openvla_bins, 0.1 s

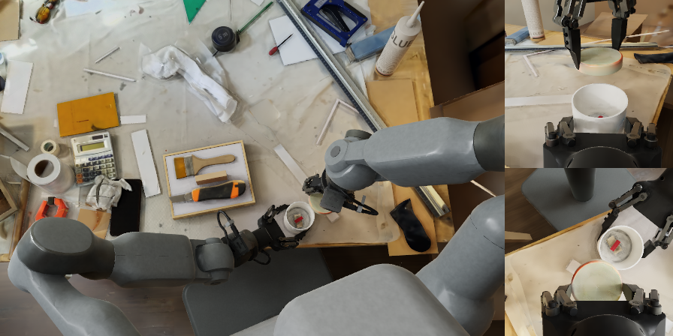R 176 75 1127, 0 28 96, -94 -33 9, 75. L 122 128 1183, 75 -31 59, 52 82 -24, 71. Camera 1193, 0 -28 -96

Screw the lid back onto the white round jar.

124 131 127 128 128 128 98 128 128 128 128 128 128 88
